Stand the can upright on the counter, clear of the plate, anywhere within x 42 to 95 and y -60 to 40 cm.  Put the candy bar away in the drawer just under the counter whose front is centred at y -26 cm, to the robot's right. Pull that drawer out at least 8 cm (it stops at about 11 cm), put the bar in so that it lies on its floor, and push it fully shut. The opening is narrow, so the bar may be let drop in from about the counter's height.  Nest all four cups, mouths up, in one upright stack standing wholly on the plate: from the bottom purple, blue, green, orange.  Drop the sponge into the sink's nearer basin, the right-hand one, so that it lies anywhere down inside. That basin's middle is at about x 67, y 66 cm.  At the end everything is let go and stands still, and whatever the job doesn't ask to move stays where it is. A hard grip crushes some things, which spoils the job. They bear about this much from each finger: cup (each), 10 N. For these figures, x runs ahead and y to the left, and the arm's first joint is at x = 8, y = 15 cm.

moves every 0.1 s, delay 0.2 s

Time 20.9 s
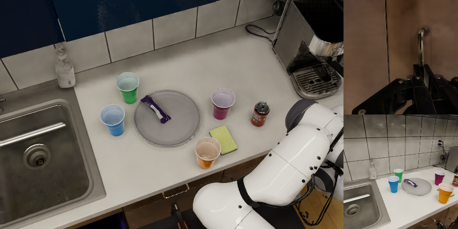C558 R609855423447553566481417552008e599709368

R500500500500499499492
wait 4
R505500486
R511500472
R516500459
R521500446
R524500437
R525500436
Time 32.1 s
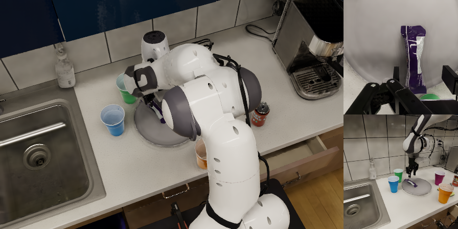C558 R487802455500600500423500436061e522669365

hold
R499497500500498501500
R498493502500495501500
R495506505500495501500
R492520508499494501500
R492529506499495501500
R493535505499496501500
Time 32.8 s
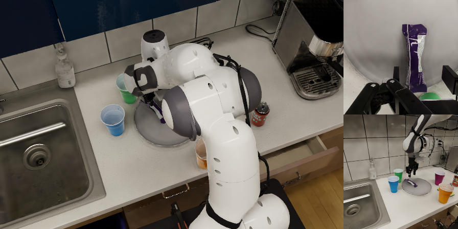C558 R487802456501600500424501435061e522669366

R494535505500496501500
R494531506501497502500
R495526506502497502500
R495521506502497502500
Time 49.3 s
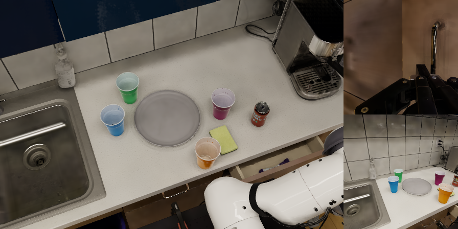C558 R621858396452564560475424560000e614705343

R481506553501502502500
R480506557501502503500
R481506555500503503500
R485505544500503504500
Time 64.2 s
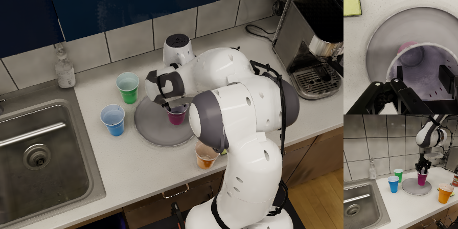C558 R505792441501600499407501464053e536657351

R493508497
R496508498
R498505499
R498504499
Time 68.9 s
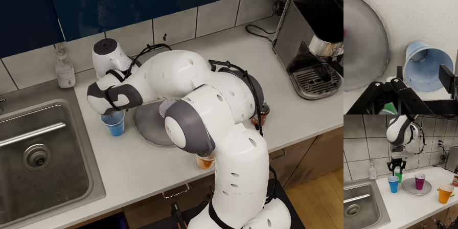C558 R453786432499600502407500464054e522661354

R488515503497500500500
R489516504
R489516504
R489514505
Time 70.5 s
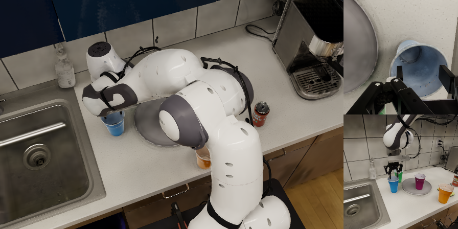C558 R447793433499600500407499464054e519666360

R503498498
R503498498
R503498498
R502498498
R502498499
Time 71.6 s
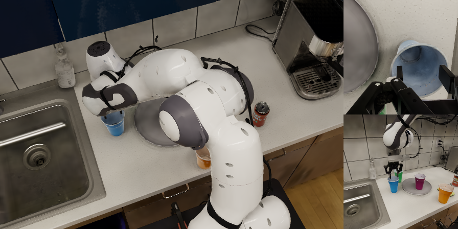C558 R448792433499600500407499464054e519666360

R501501498
R501501498
hold
hold
hold
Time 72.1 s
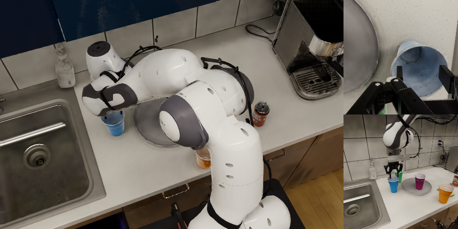C558 R448792433500600499407499464054e519666360

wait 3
R498503502
R498506503
R497507504
R497510505
R496513506
R495514506
R494516506
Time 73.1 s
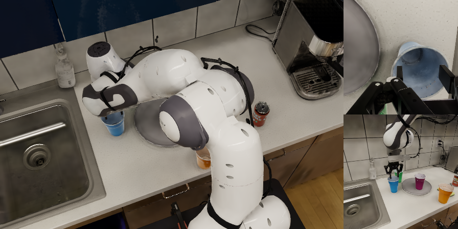C558 R448792433500600499407500464054e519666360

R494517506
R494515506
R494515506
R494516506
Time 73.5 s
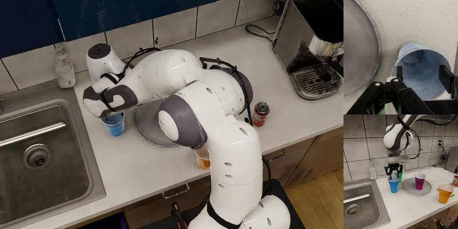C558 R448794433500600499407500464054e519666360

R494514506
R494515506
R495516506
R495515506
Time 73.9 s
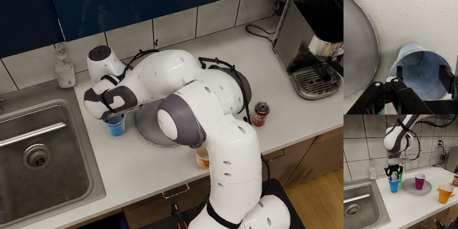C558 R448797433500600499407500464054e518667361

R495514506
R494514506
R494513506
R494513506
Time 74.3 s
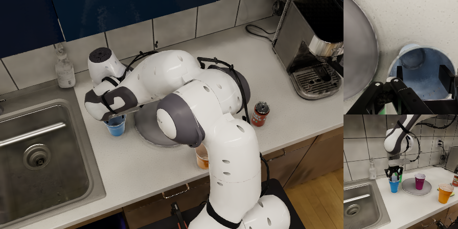C558 R448799433500600499407500464054e518668362

R494513506
R494513506
R495513506
R495514506
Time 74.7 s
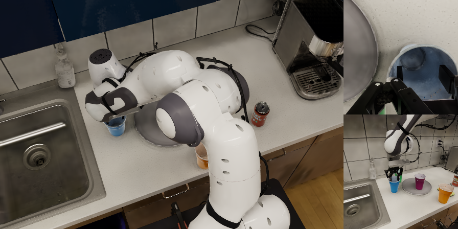C558 R448800433500600499407500464054e517669363

R495513506
R495513505
R495512505
R495512505
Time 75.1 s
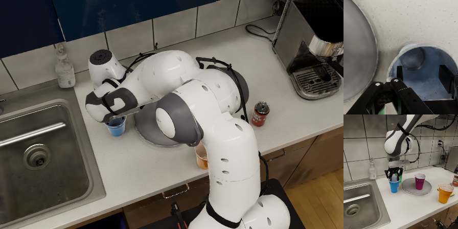C558 R448801433500600500407500464053e517669363

R495511505
R495511505
R500500500
R500500500
hold
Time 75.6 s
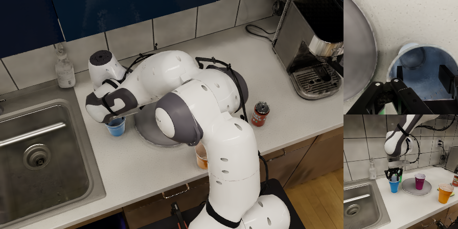C558 R448802434499600500407499464053e517669364

hold
R502486499502500501500
R503473500504500501500
R517455499509500503500
R531439498514500505500
R549432495516500505500
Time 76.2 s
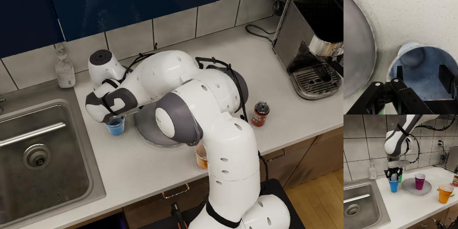C558 R447799435498600503407499464053e518667361

R546446491512500503500
R552449487512499503500
R555451488510499503500
R561449489508499503500
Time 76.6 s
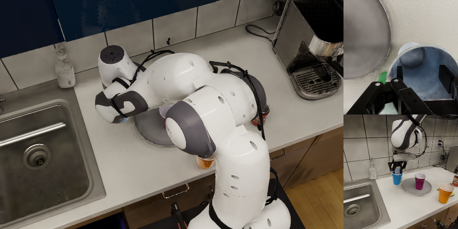C558 R455785437494599515406500465053e524659351

R568448492506499502500
R571448493504498501500
R566457492
R561467491499498499500
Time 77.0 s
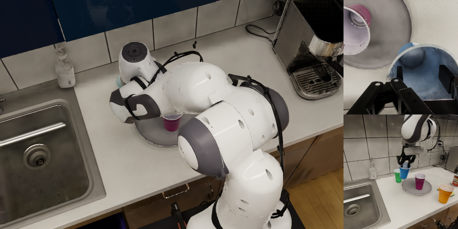C558 R473771437491597523406500466053e530652335

R552475490497498499500
R536482490497497499500
R530488493495497499500
R525491494493497499500
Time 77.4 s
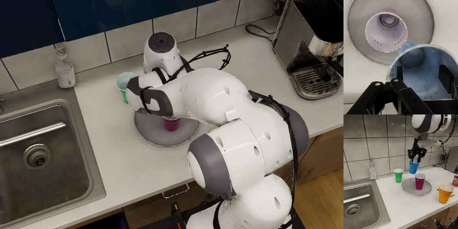C558 R488764438493597523406501467053e534649326

R524492496493497499500
R521491500493497499500
R514490501494497500500
R509494501495498500500
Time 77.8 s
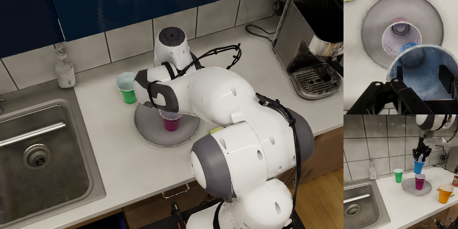C558 R497764437495598518406502466053e535649325

R505497501495498500500
R504501502495497500500
R505502503495497500500
R506502504495497500500
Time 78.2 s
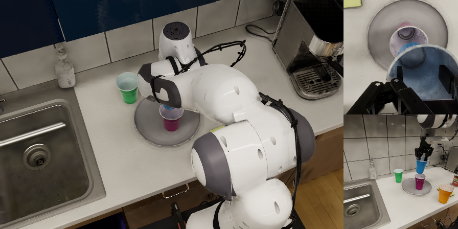C558 R500764437497599514406502467053e536649325

R505501504496497500500
R503500503497497501500
R501498502498497501500
R501496501498497501500
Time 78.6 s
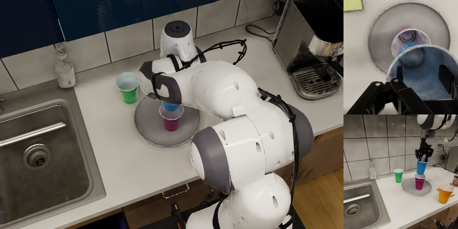C558 R502766438497599511406501467053e536649328

R501495501499497501500
R501494501499497501500
R501494501499497501500
R500495500
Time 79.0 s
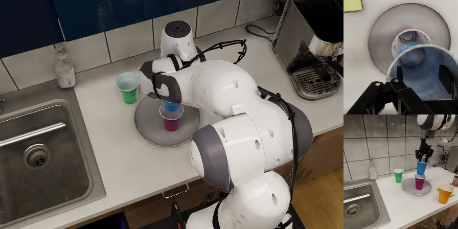C558 R502767438497599511406501466053e536650329

R498496499
R497497498
R497499498
R498499498
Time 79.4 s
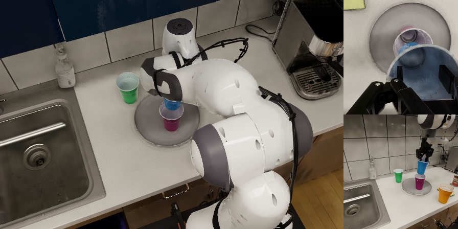C558 R502765438497599510407500464053e536650329

hold
hold
hold
hold
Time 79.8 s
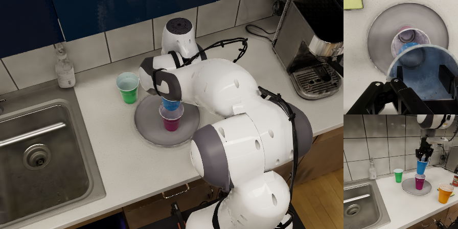C558 R502765438496599509407500464053e536650329

R501514499
R501529499499500499500
R501537500
R500541503499500499500
R499540506499500499500
R499538509497500497500
R499536511494500496500
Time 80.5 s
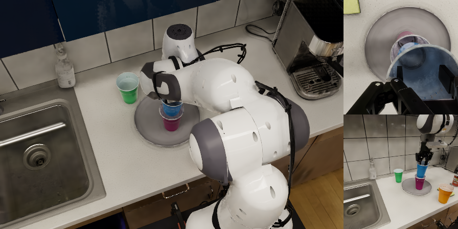C558 R502774437496600506407498464053e535651334

R499534513495500496500
R499534513497501496500
R500526511498501496500
R501525509500501496500
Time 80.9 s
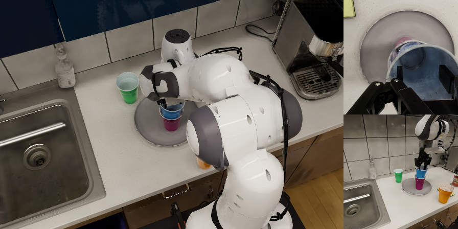C558 R501782437497600501407497463053e534653341

R501522509501501497500
R501522508502502497500
R501518508502502497500
R502517508502502497500
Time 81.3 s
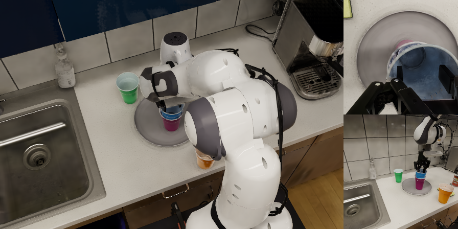C558 R501788438498600498407497463053e534655347

R502515508503501498500
R502516508503501498500
R502514507503501497500
R503515506502501497500
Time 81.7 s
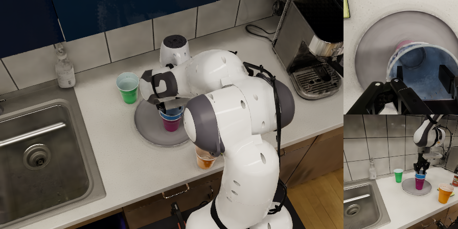C558 R501791438498600498407497463053e533656349

R503516506502501497500
R503514506503502498500
R503512507503502498500
R503510506503502497500
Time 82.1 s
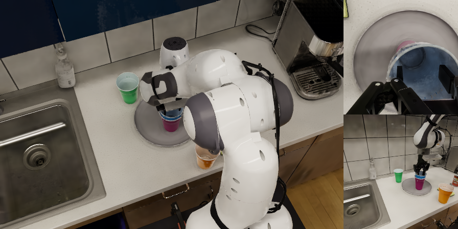C558 R501794438498600497407497463053e533657351

R503508505502501497500
R503507505502501497500
R502507505502501497500
R501506505502501498500
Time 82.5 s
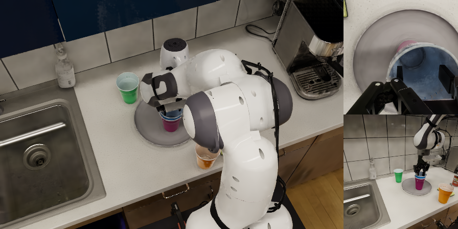C558 R501795438498600498407497463053e533658352

R500505503502501499490
R499503502501500499490
R499501501500500500493
hold
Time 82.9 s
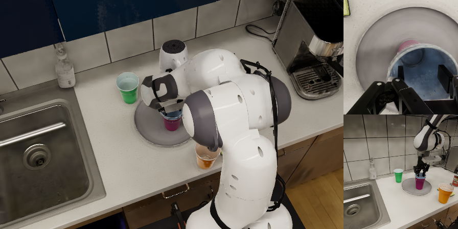C558 R501797440500600500407500464043e533658353

hold
R500500500
R500500500
hold
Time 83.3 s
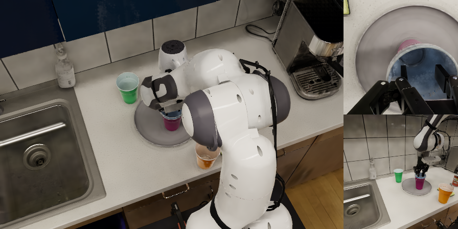C558 R501797440500600500407500464043e532658353

hold
R500487500
R500474499
R498461500
R497451498498500499500
R485456504497500499500
R473467511496500500500
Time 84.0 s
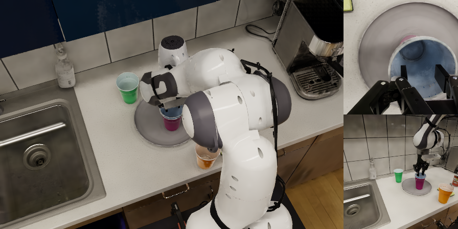C558 R501790442501600500407501464043e532658351

R463483517496500500510
R459496522496501501510
R458506526497501501507
R458510530
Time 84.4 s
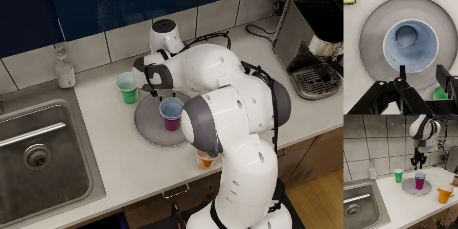C558 R495781446502600499407502464050e531657350

R459510531
R460508532
R460507533499500500500
R460507534500500500500
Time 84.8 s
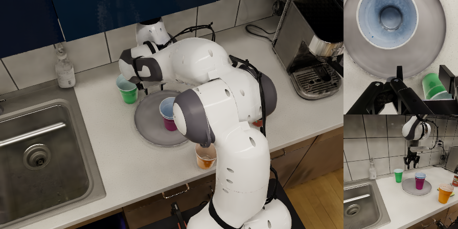C558 R483783454500600498407500464054e527663359

R461507533
R473506524
R476508522500500499500
R479508520
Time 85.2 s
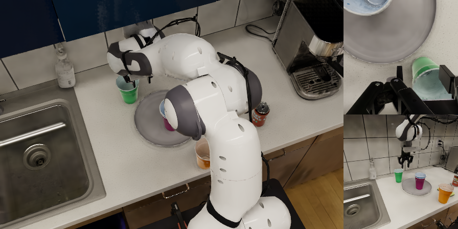C558 R471785463499600499407499464054e522670366

R480508518
R481508516
R484507514
R487506512
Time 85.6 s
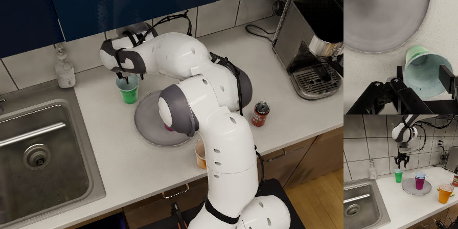C558 R465787469499600500407499464054e519676371

R491504509
R495505506
R497507504
R499508502
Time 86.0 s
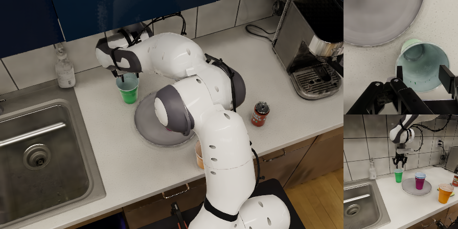C558 R461789472499600500407499464054e517680375

R499509502
R499509502
R499506501
R500503501
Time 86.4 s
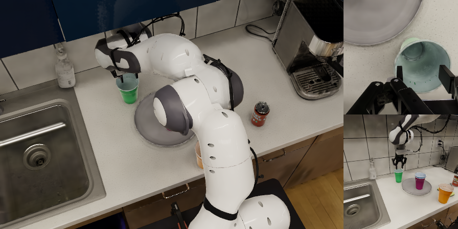C558 R460791473499600499407499464054e516682376

hold
hold
hold
hold
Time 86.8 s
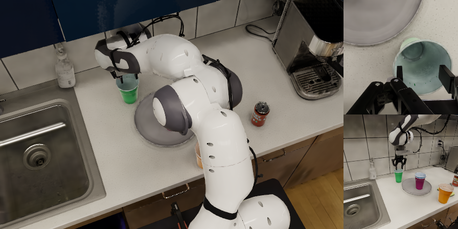C558 R460792473499600499407499464054e516683376

hold
hold
hold
hold
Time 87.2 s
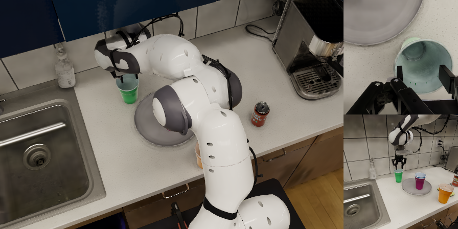C558 R460792473500600499407500464054e516683376

hold
R499503499
R498505498
R497507498
R496509498
R496510499
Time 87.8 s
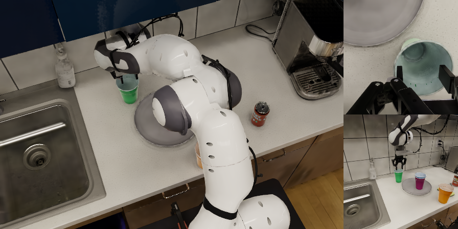C558 R460793473501600499407500464054e516684377

R497509500
R497509502
R498509503
R498508504503500502500
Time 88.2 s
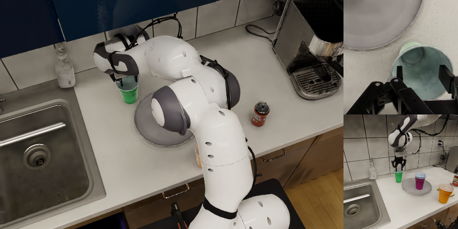C558 R459795472501600498407500464054e515685377

R498509504503500502500
R498510503
R499509502
R500508501
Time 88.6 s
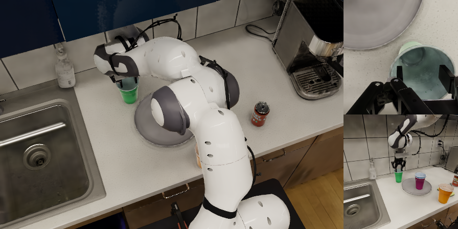C558 R459798472501600498407500464054e515686378

R500507501
R500507501
R500507501
R501507501
